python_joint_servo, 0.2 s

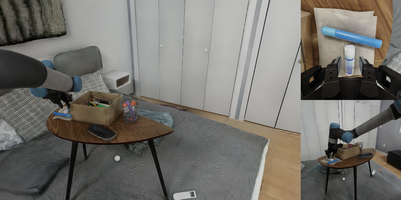R joints -170 -35 61 -136 -93 185, 848 269 53, 35 1 -94, -7 100 -1, 36. Camera -159 -383 566, 91 12 -40, 13 -99 -1
arm.servo_j([-2.973, -0.610, 1.056, -2.374, -1.619, 3.224])
arm.gripper.move(0.036)

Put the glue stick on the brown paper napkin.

arm.servo_j([-2.964, -0.718, 1.119, -2.335, -1.619, 3.234])
arm.gripper.move(0.060)
